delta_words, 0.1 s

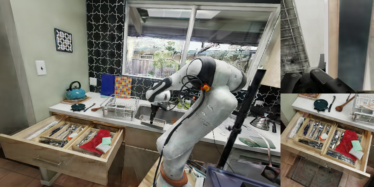R 156 483 803, -2 100 -2, -33 -2 -94, 75. Camera 529, 3 29 96, 99 -10 0

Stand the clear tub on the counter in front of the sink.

R right 6 down 2 away 15 tipaway 1 tipright 1 close 40
